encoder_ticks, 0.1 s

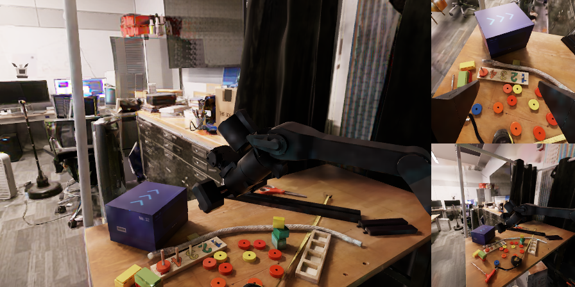R joints 11 101 103 -48 6 8, 474 71 210, 70 2 -71, 1 -100 -2, 86. Camera 51 462 506, 71 -65 -27, -68 -73 -2
2171,3193,3218,1505,2119,2140,86

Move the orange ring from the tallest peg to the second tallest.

2225,3351,3297,1548,2150,2182,86
